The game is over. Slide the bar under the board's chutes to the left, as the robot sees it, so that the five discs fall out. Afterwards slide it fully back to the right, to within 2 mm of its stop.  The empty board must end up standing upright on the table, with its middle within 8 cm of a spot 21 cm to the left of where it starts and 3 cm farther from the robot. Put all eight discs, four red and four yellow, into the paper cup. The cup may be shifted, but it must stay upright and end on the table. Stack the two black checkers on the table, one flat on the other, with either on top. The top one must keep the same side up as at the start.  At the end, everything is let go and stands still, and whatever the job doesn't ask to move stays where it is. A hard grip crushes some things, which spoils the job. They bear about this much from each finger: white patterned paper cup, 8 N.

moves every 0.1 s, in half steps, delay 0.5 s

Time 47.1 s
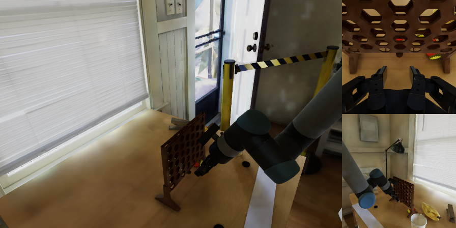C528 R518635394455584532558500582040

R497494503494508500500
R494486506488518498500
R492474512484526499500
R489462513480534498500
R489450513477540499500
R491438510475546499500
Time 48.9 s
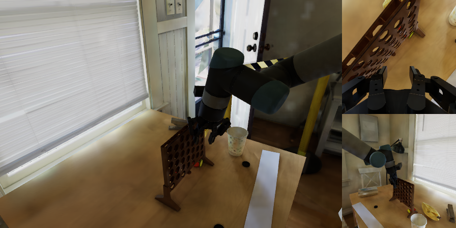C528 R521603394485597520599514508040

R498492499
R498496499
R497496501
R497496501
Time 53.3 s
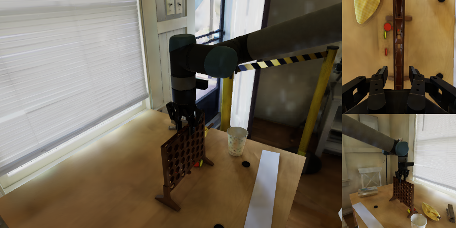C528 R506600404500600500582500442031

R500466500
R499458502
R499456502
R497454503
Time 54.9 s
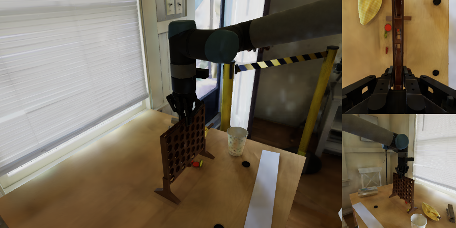C528 R506591404500600500582500442015

R471500485
R404496445
R323496383
R280502332
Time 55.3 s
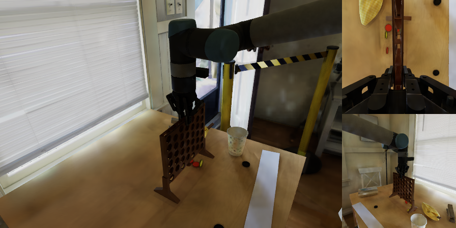C528 R506591404500600500582500442015

R294510314
R358514352
R434512423
R484508478
R501508498
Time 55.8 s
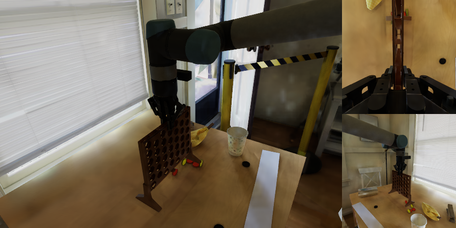C528 R487589391499600500582501442015

R500508500
R500508500
R500508500
R500506500
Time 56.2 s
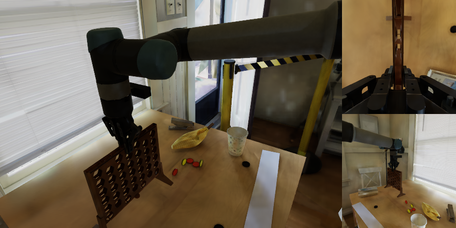C528 R464590369499600500582501442015

R500504500
hold
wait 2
R500514500
R500524500
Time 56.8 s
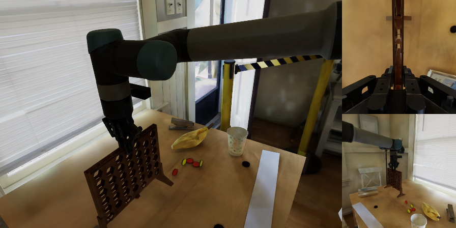C528 R464590369500600500582500442015

R500534500
R501534498
R501528498
R501524498
R500522500
R502520501
R502516501
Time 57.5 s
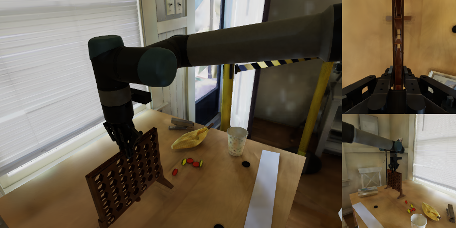C528 R463594369500600500582500442015

R503508499
R500504500
hold
hold
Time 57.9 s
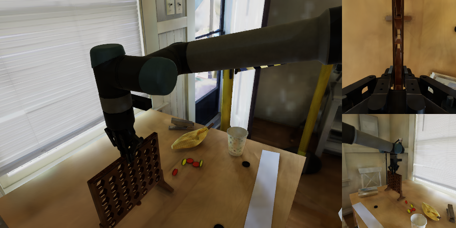C528 R463599369500600500582500442015

R500500500500500500533
R500500500500500500533
R500500500500500500533
R500500500500500500523
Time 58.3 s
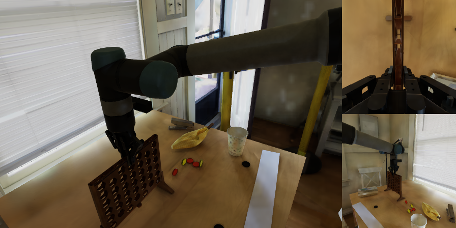C528 R463600369500600500582500442015

R502500501500500500511
hold
hold
hold
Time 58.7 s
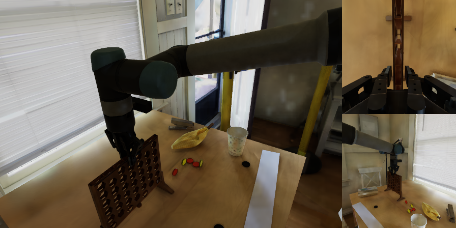C528 R463600369500600500582500442031

hold
hold
hold
hold
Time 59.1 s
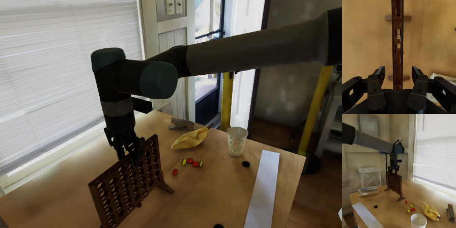C528 R464600369500600500582500442048

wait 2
R500490500
R500480500
R500470500
R498466499
R498462499
R498462499
R498462499
R498470499
R498482499
R498492499
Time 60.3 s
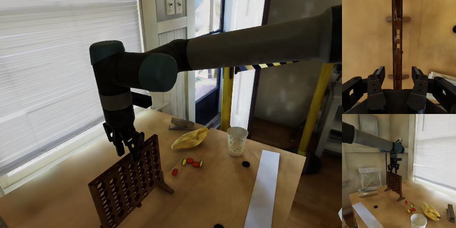C528 R464596369500600500582500442048

R498496499
R498496499
hold
hold
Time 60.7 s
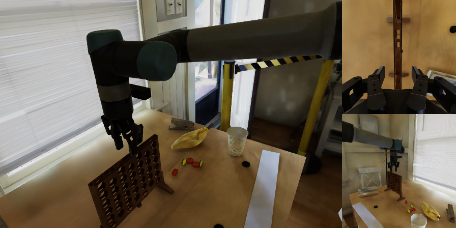C528 R464590369500600500582500442048

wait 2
R540498567
R623498681500502500500
R615500666
R618500646
R550502555
R541502544
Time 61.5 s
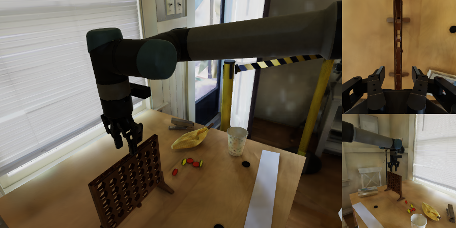C528 R464590369500600500582500442048

hold
hold
hold
hold
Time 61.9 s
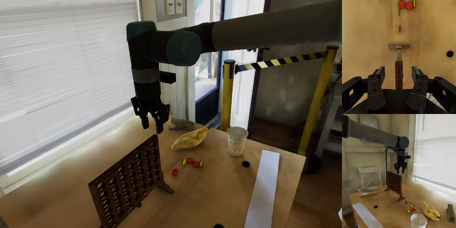C528 R483589395500600500581500442048

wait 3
R500528508
R503594530
R512676554500502500500
R528736563
R545750556
R553722538
R544652520
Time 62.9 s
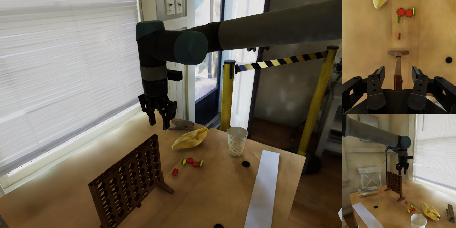C528 R485592399500600500581500442048

R523572507
R506520502
hold
hold
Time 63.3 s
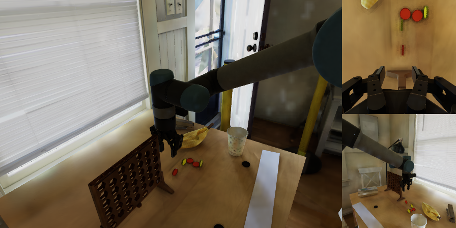C528 R491631409499600500581501441048

hold
hold
R500508500500502500478
R500516500500502500478
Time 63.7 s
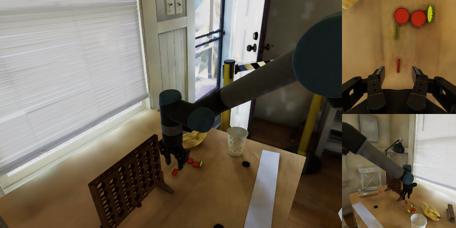C528 R495645411500600500581500441048

R500520500500500500480
R500520500500500500494
R500514500
R500514500
R503514499
R503514499
